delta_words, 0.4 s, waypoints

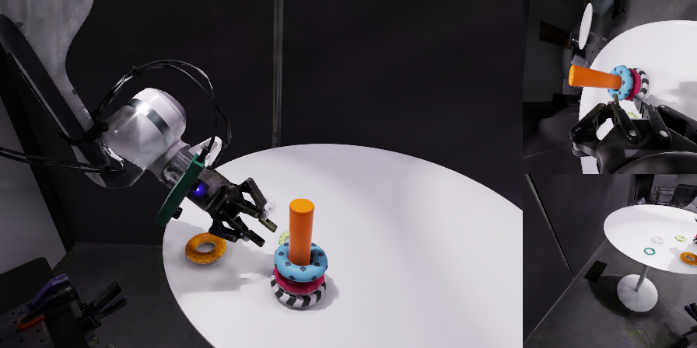R -1 381 458, 78 52 -34, -57 82 -6, 38. Camera 481, -1 48 88, 100 2 0

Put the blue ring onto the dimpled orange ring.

R left 3 down 9 near 25 tipaway 13 tipright 4 close 1
